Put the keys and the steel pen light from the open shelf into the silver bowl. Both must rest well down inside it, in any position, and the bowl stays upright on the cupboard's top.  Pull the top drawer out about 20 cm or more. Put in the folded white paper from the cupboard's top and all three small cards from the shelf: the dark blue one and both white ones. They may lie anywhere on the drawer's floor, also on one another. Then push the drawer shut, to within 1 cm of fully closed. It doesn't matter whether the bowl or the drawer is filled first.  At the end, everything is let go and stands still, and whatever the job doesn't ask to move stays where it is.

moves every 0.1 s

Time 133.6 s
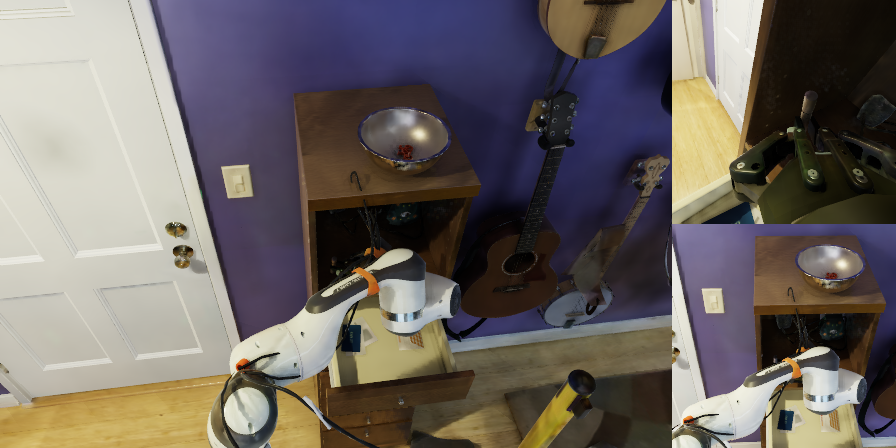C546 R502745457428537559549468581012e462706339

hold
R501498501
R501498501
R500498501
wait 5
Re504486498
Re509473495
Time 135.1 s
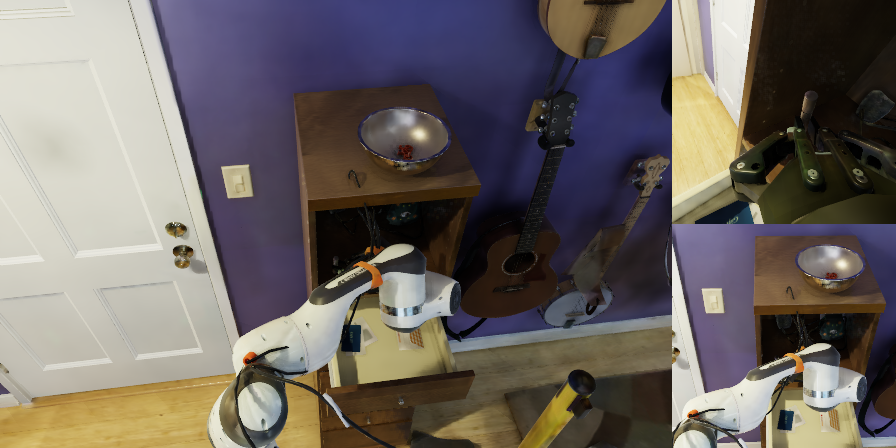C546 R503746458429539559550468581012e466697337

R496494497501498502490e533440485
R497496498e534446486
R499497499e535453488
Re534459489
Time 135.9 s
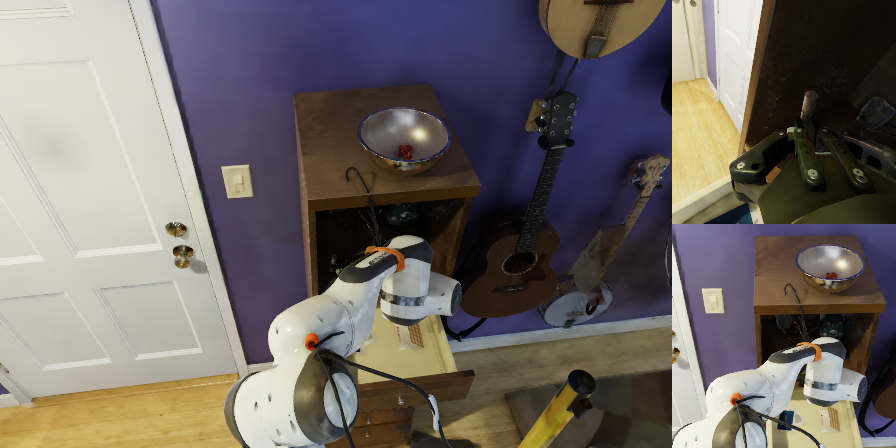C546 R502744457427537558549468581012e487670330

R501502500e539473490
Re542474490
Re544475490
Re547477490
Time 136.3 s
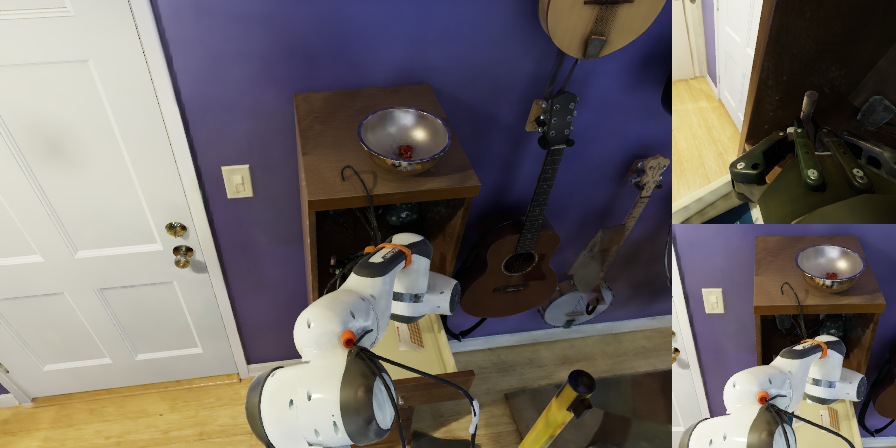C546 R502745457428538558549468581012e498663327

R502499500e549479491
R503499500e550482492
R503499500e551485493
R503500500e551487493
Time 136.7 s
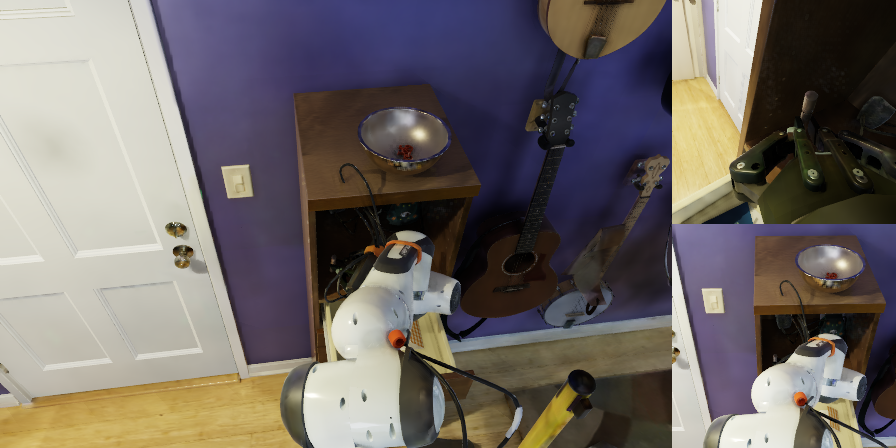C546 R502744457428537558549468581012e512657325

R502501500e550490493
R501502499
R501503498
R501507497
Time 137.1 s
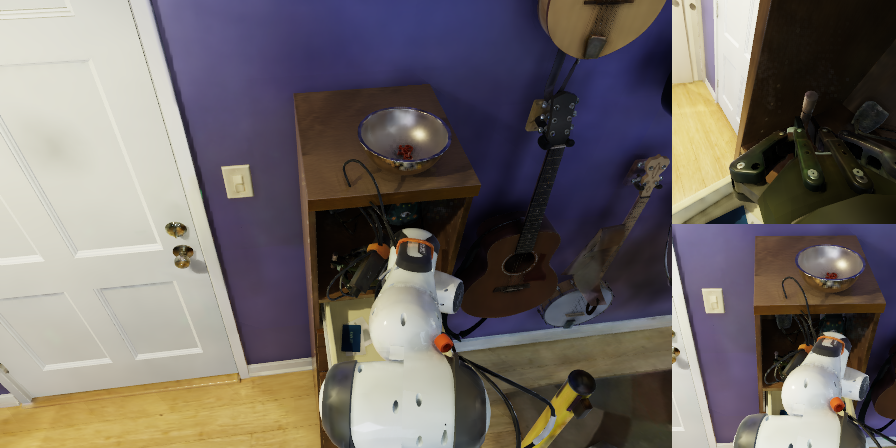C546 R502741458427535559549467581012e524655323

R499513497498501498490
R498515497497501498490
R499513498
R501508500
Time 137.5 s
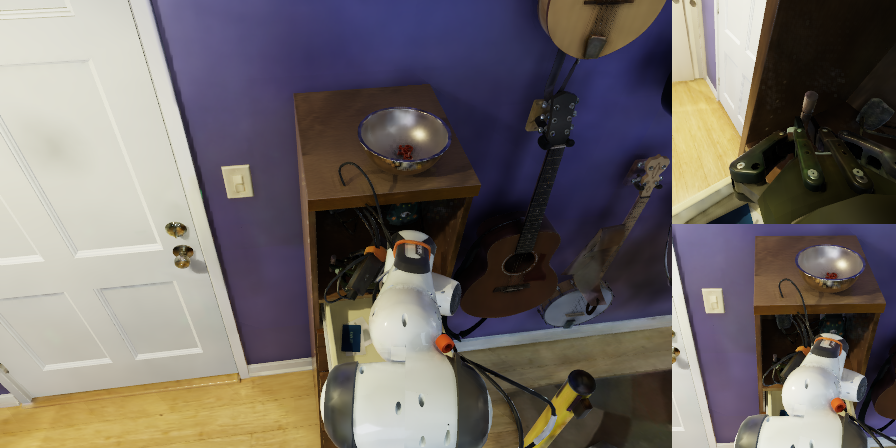C546 R501743457427536558549468581012e524655322

R503504502
R503502502
R502500502
R500499502
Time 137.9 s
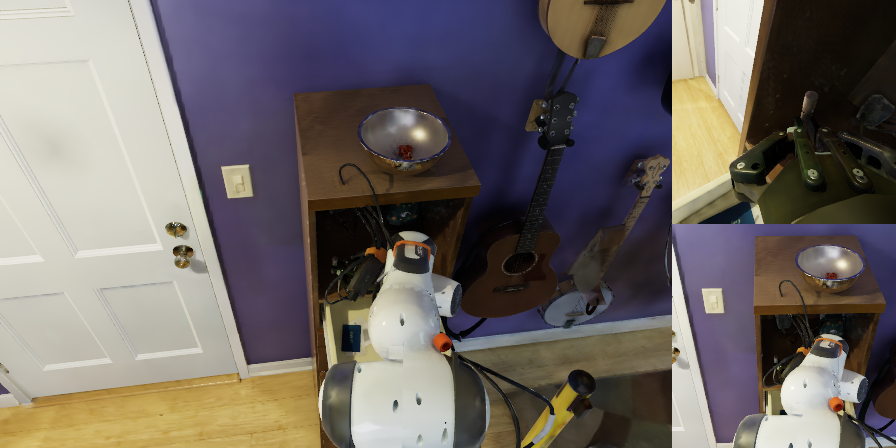C546 R502745457428537558549468581012e524655323

R499498502
R499498502
R499498502
R499498502
R499498502
R499498502
R499498502
hold
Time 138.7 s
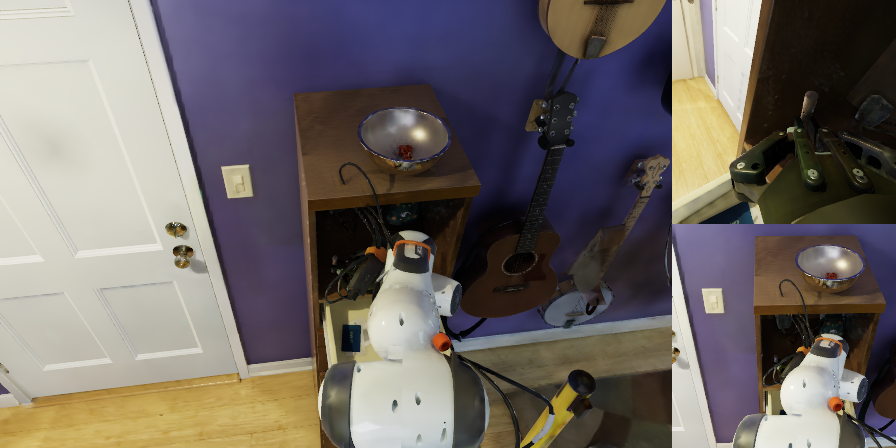C546 R503744457428537559549468581012e523655323

hold
hold
hold
hold
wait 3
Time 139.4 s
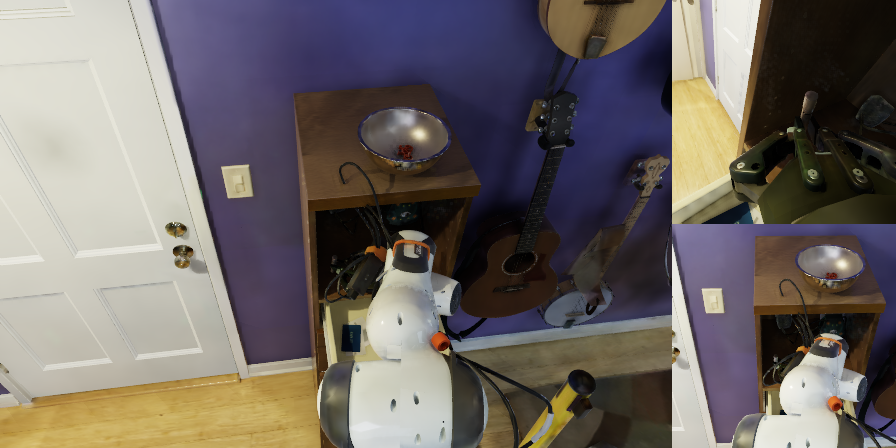C546 R502744457428537559550468581012e524655323

R503498493502499498490
R507496486503499496490
R513491473506497491490
R518487460509496488490
R514485462509496491490
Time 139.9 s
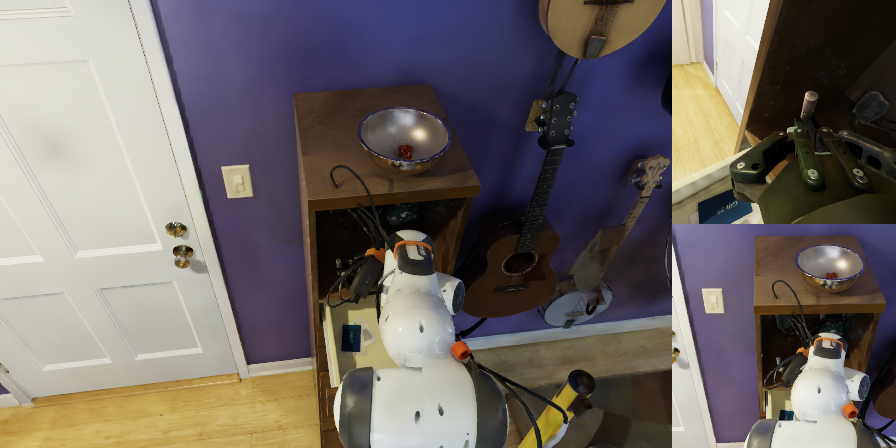C546 R506744454432543559546462580012e531654318

R513477456511495492490
R514475453512494490490
R515474452513493488490
R518465449515492485490
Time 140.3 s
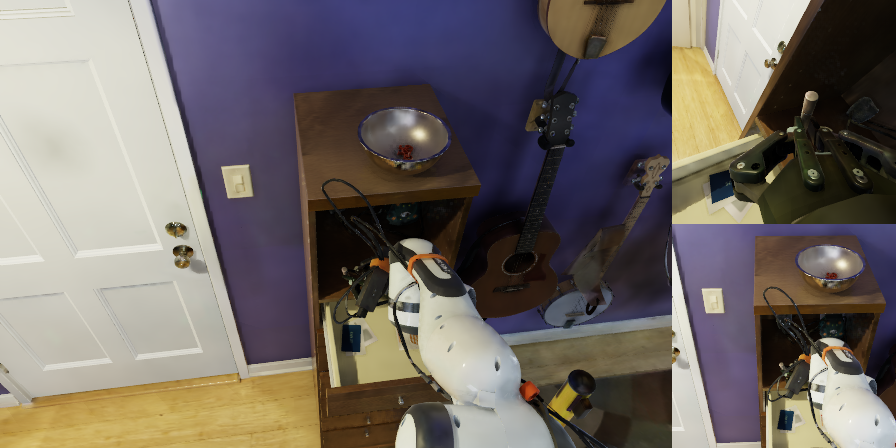C546 R511739444434546559538452579012e548654304

R522458446516491481490
R523450448515491478490
R523444451514491477490
R522439459513491476490
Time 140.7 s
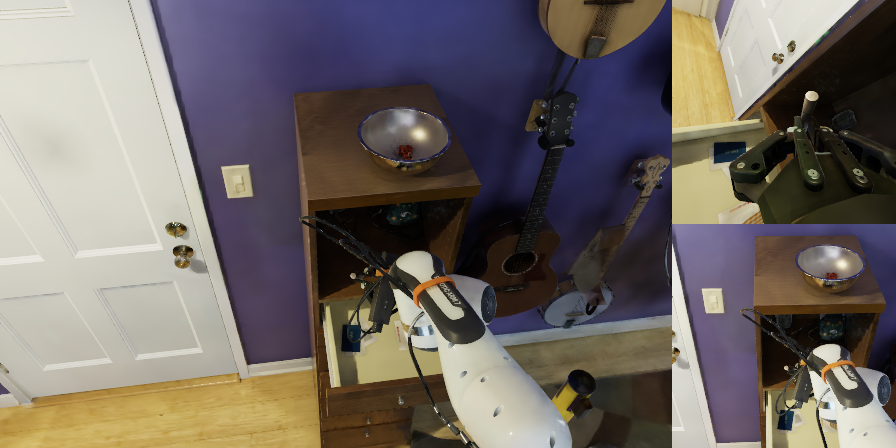C546 R517725433438552559519437575012e554657284

R520438464512491475490
R517437471509491475490
R515436478507491474490
R515434485506491473490
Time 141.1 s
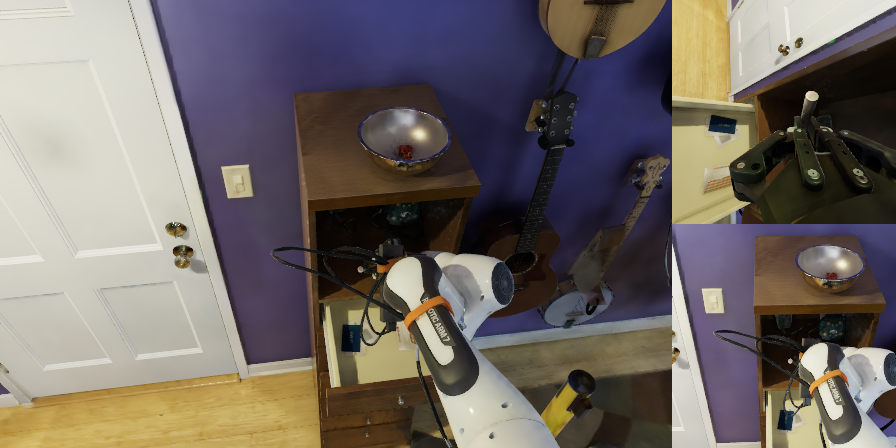C546 R521706425446560559496428569012e550659269

R516433489505491473490
R517434492505491472490
R518434494504492472490
R519433495504492472490
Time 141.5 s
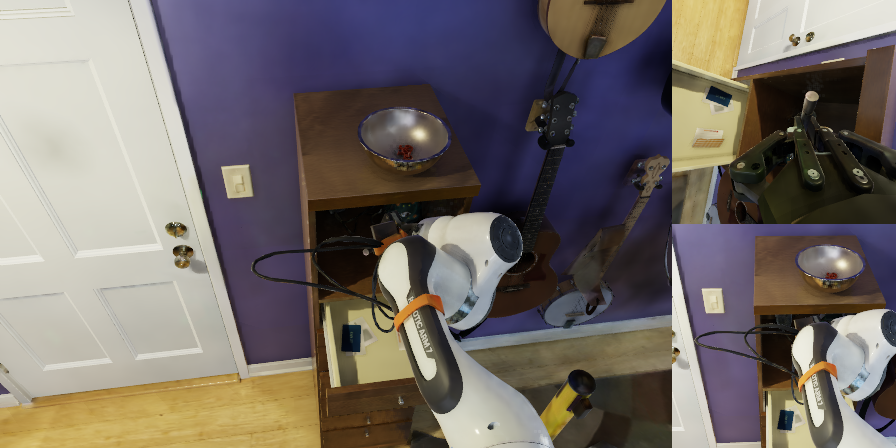C546 R524686422457569558471428563012e544659266

R519433496504492472490
R520433498504492472490
R520433499504492471490
R521432501505491470490
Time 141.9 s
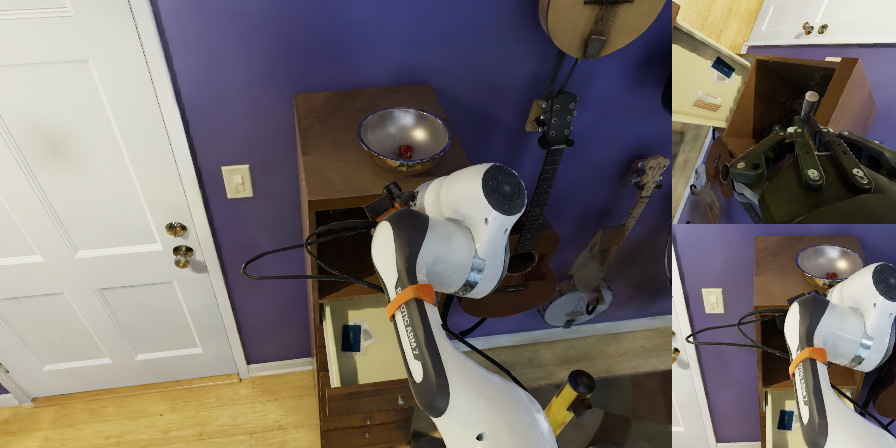C546 R527665419470575558450435557012e542658268

R521431503505491470490
R521433508505491469490
R521435513504491469490
R521442525504490469490
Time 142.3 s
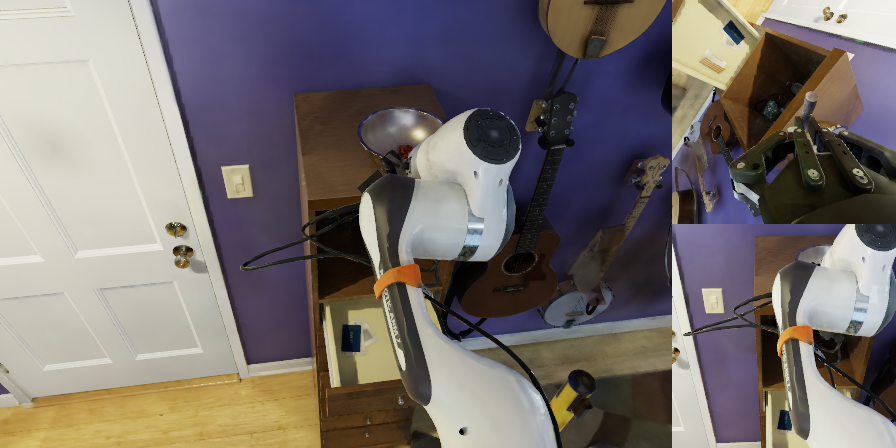C546 R531646419485578561430448549012e539655275

R520447535504490469490
R518461546504491472490
R515473553503492475490
R512482555502493477490
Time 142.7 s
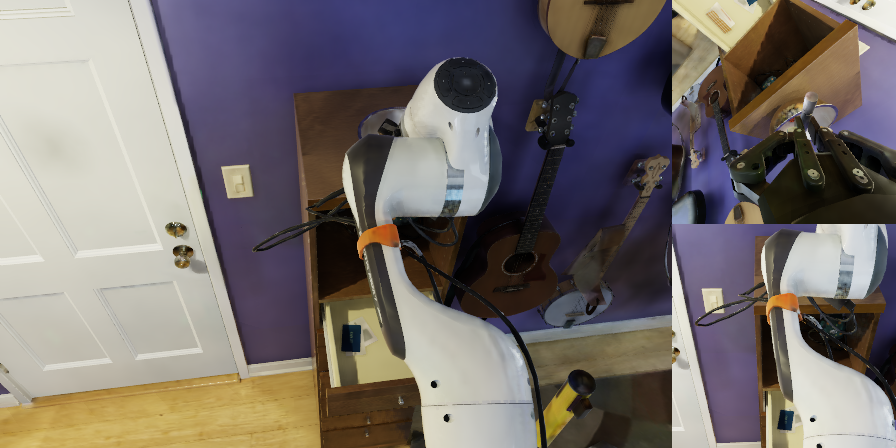C546 R534636430498578563416464541012e535652288

R510489555502494480490
R510493555503494482490
R510495555503494483490
R510494543504495486490
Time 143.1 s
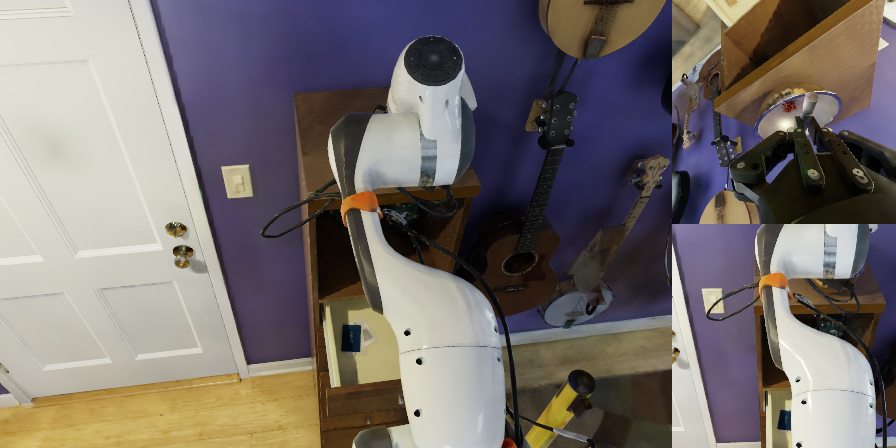C546 R535637445505578563411475538012e532651302

R510497542503495487490
R509501543503495487490
R509503543503495487490
R509511544501496488490
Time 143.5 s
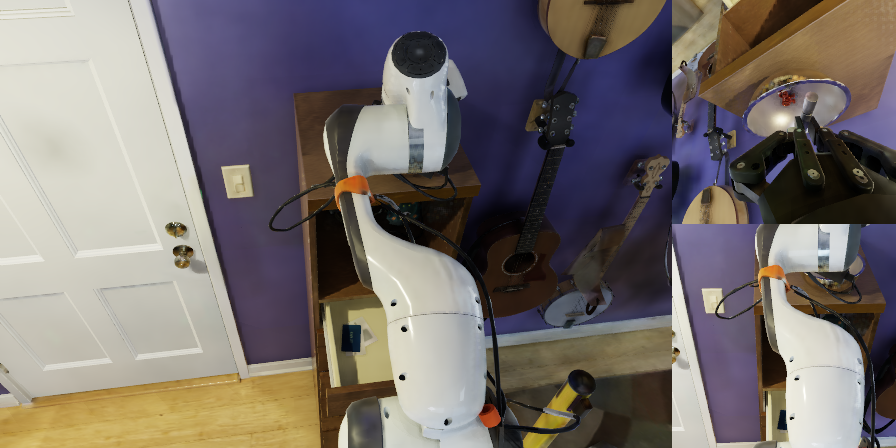C546 R536641455509577563408482535012e530652311

R509519542499496489490
R508513532499496491490
R507516526498496493490
R506515520498496495490
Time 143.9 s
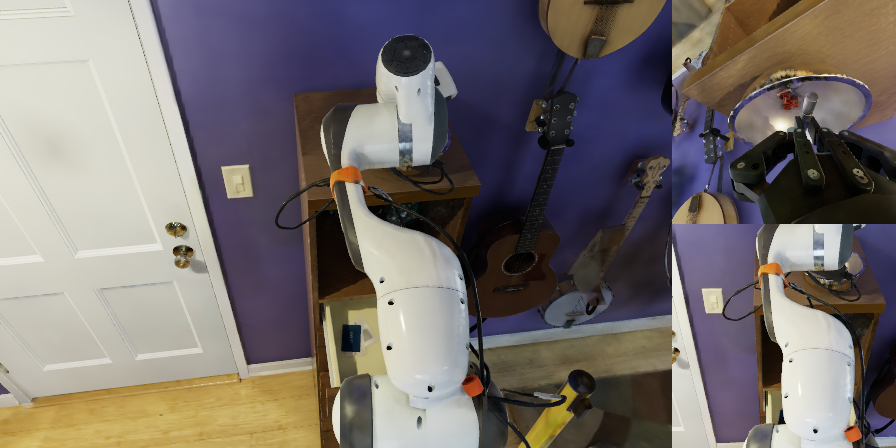C546 R537649464512580559407488535012e528654319

R505511514498496496490
R504511511498496497490
R503510508498496497490
R502510506498496498490
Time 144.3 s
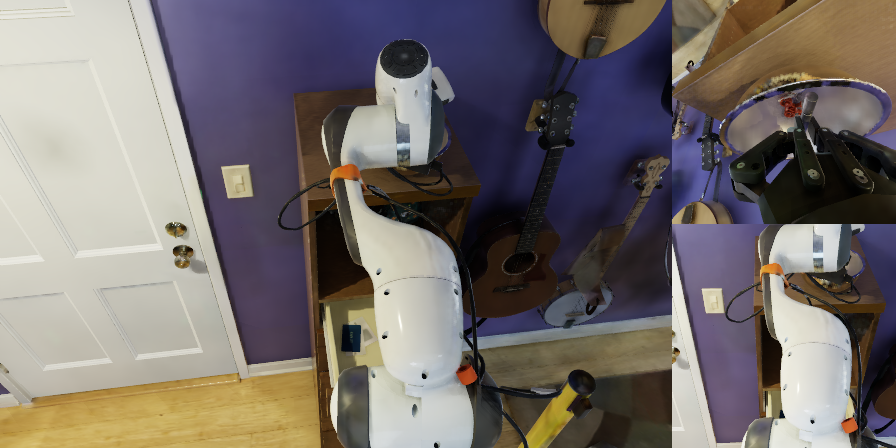C546 R538655467512582557407490535012e528655322

R502508505498496498490
R502507504498496498490
R502506502498496498490
R502505502498497498490
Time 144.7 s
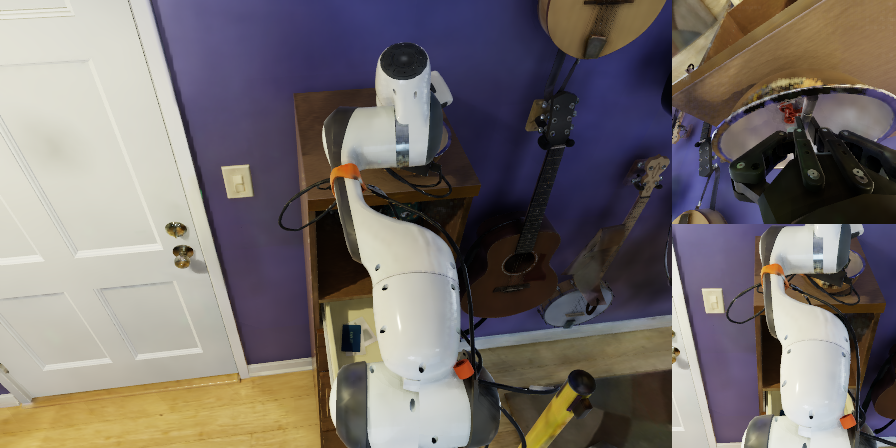C546 R538658468512583555407490535012e527655323

R502505501498497498490
R503505501498496498490
R502504501498496498490
R502501501499496498490
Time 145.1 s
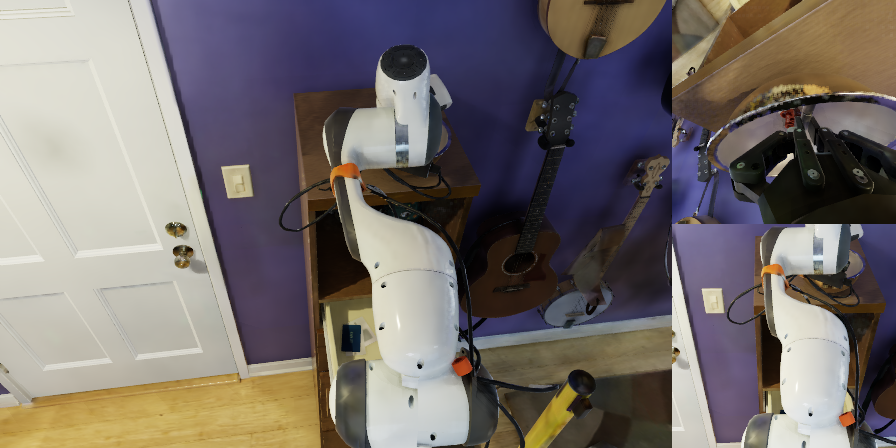C546 R538661469512584553407491535012e527655324

R502498500500497498490
R502497500500497498490
R502497500500497498490
R502497500500497498490
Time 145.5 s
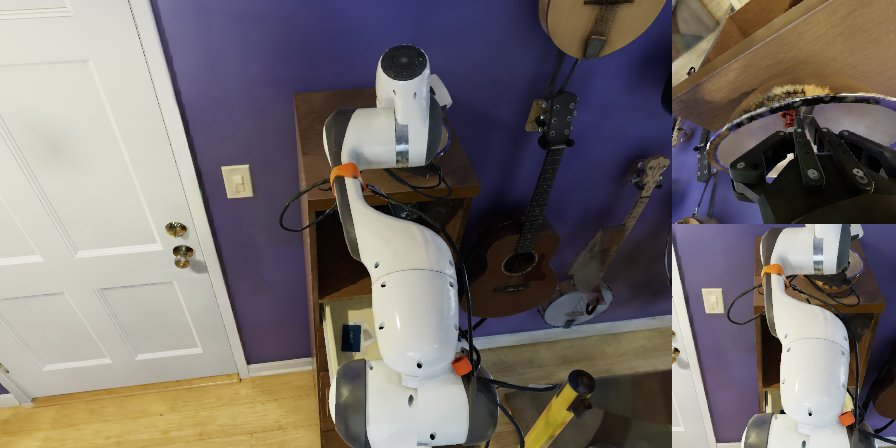C546 R538661469512584553407491535012e527655324

R502497500500497498490
R501497500
R500498500
hold
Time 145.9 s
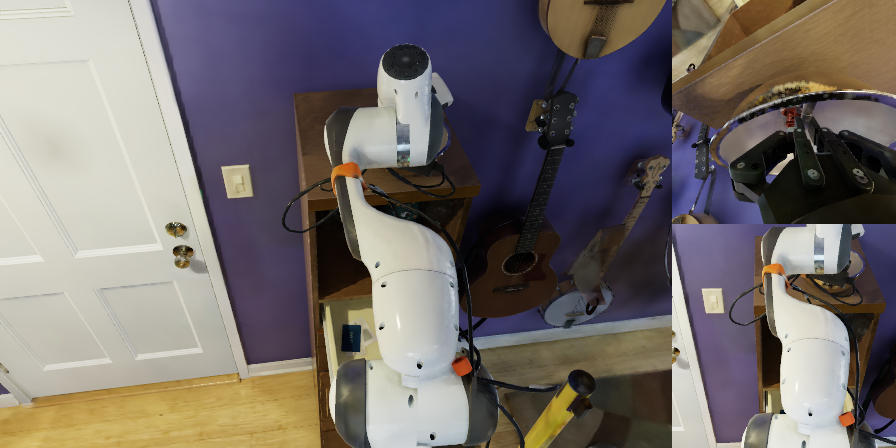C546 R539660469512584553406492533012e527655324

hold
hold
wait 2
R500500500500500500518
R500499500500500500518
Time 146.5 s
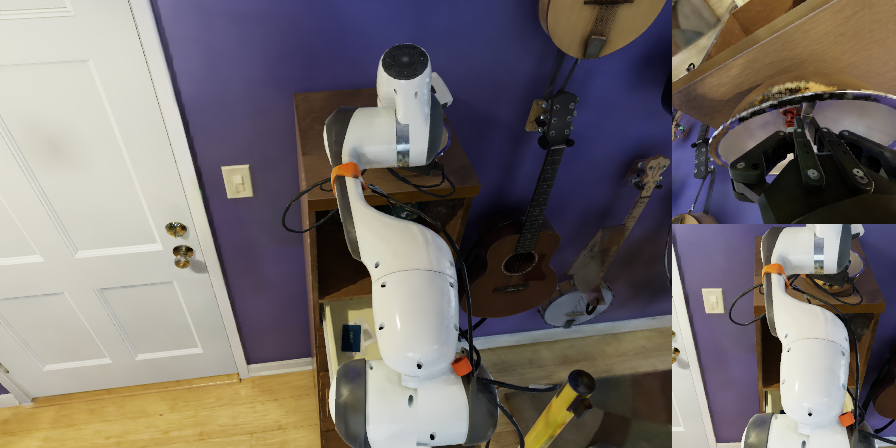C546 R538660469512584553406493532017e527655324

R500500500500500500517
R500500500500500500509
R500493497
R499485495502500500500
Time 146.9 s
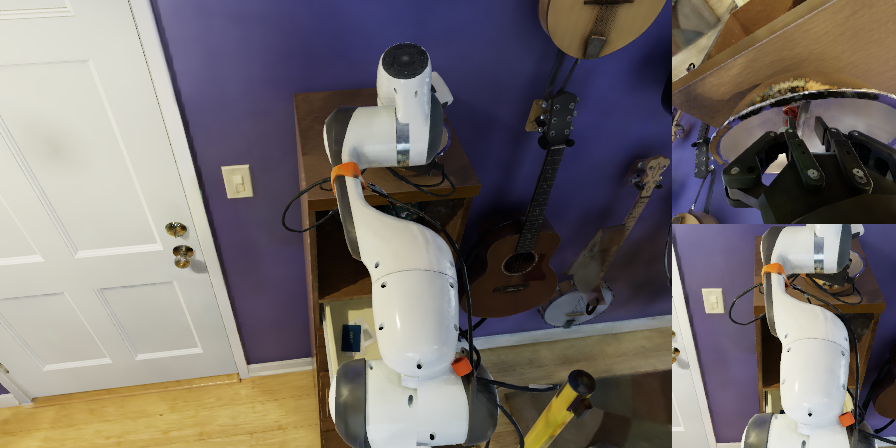C546 R538660469512584553406493532030e527655324

R498470489504500500500
R497458484505500499500
R498449469504500499500
R500443457503499499500
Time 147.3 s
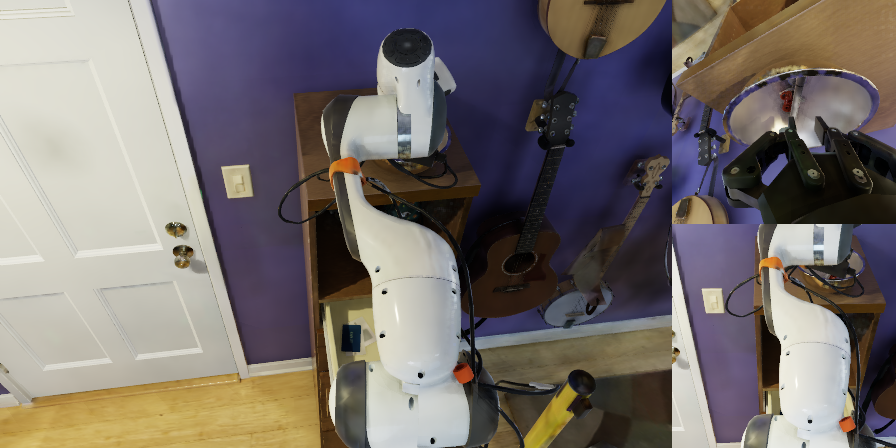C546 R537648464511582557406491531030e527655323

R505457449500499499500
R510472446497498498500
R513487446495498498500
R511496459495499498500
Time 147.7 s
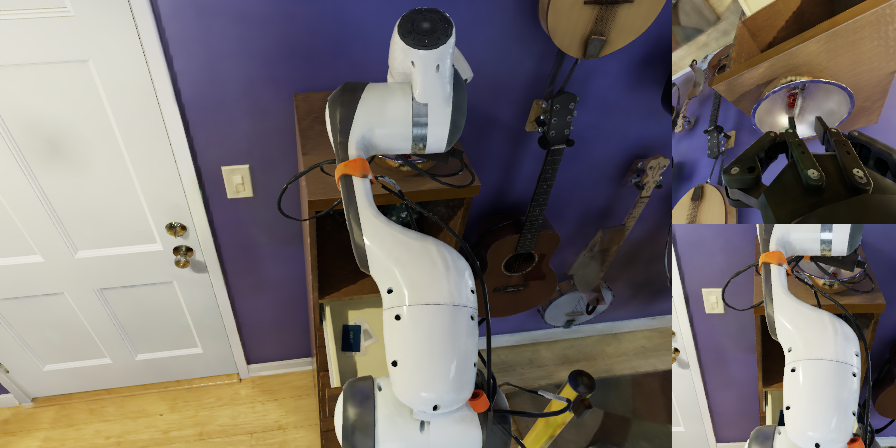C546 R538637450509583555405491529030e529653316

R509508460493498498500
R507518459492496497500
R507524454490495497500
R506521461492496497500
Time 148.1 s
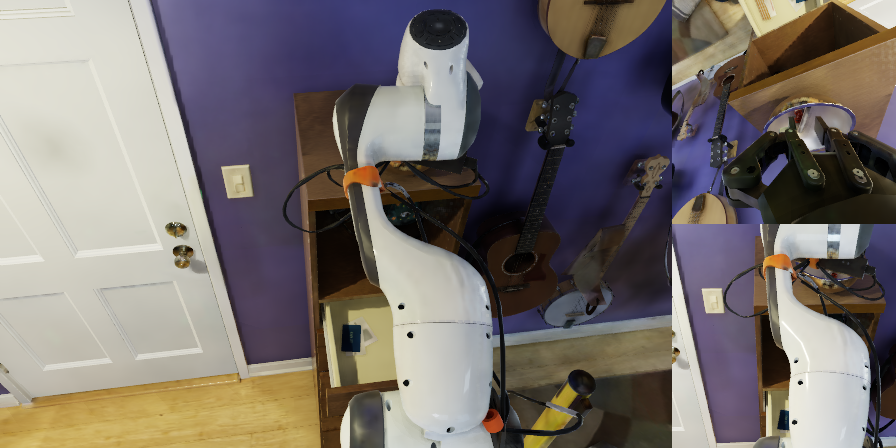C546 R540640439507587549404493526030e531652310

R504526461492495498500
R503532462491494497500
R501540460490492497500
R501534467492493497500
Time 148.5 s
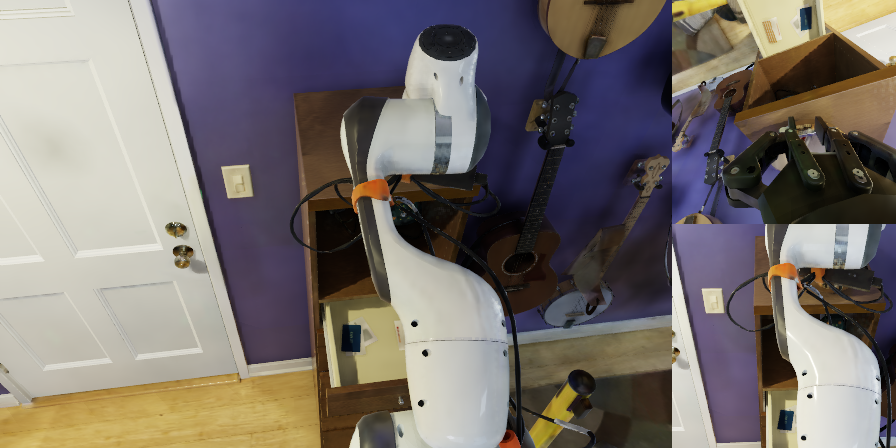C546 R540647430504591540402496520030e533651304

R501537468493494497500
R501540468493494497500
R501545466493494497500
R500538470494495497500
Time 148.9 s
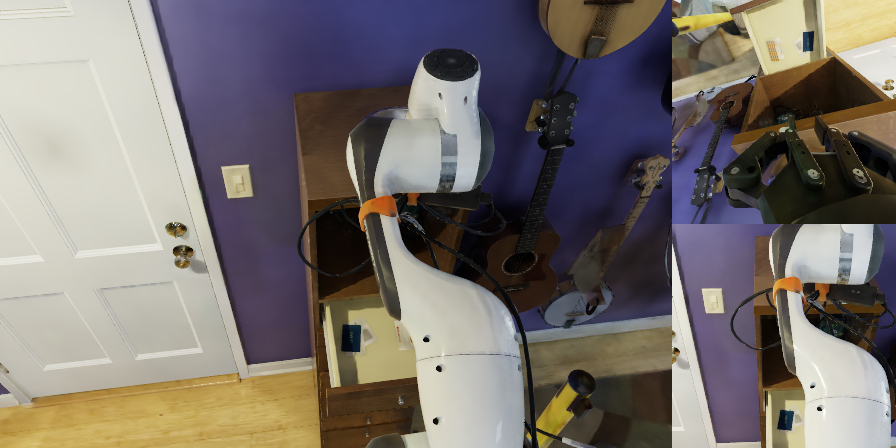C546 R540657423502594533401497515030e536651297

R501539470495495497500
R501541470496495496500
R502545469496495496500
R501538475498496496500
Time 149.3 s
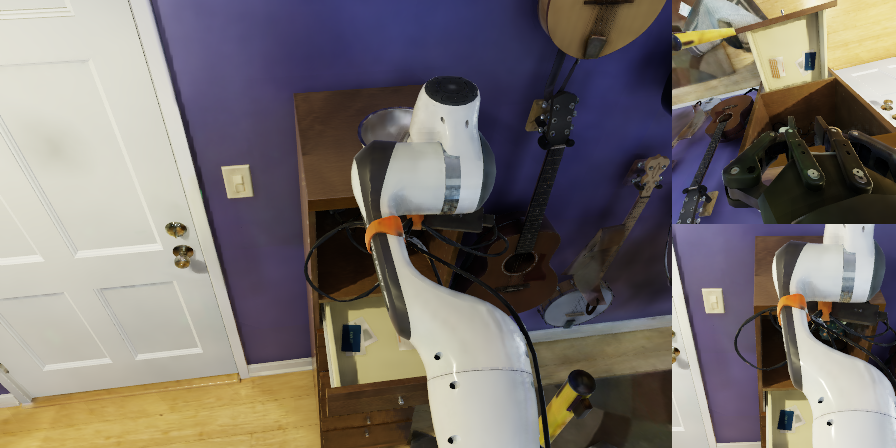C546 R540668416501597525401498510030e538652290

R501539477500496496500
R501541478501496496500
R502545476500496496500
R501538480501497496500
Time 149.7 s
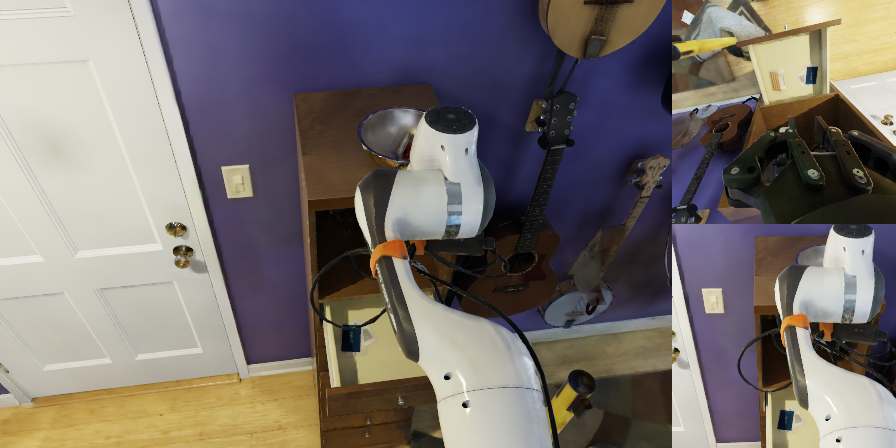C546 R541679410500598521400499507030e541653284

R502539480502497496500
R503541480502497496500
R503545478501497496500
R503538481502497496500
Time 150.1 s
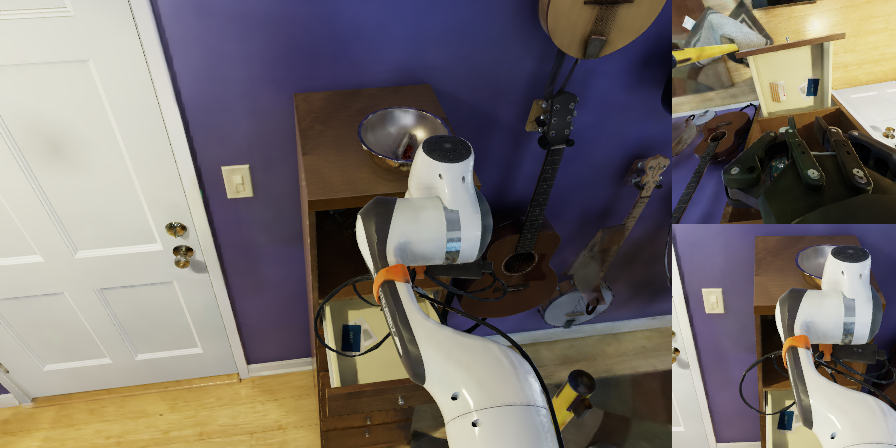C546 R540690405500599517400499504030e543655278

R505539481502497496500
R506541480502497496500
R507546478502497496500
R507538482503498497500
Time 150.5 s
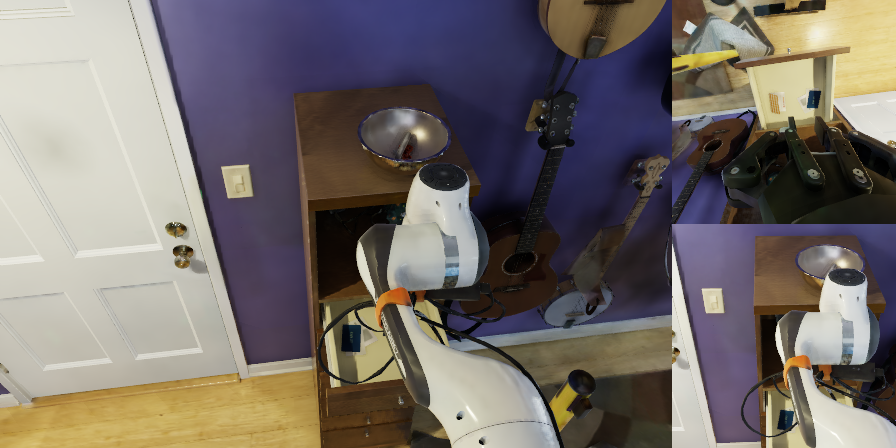C546 R541701399500599514400499501030e545657272

R508540482503498497500
R508541481502497497500
R508545479502497496500
R507538483502497496500
